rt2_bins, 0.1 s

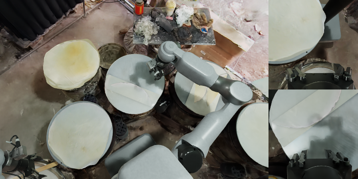R 447 -362 888, 7 12 -99, 100 -1 7, 46. L 299 391 938, -30 -15 -94, -95 6 29, 81. Camera 127 -31 1899, 29 -18 -94, -52 -85 0

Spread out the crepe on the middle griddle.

0 130 134 126 125 131 125 139 134 140 128 128 128 129 1
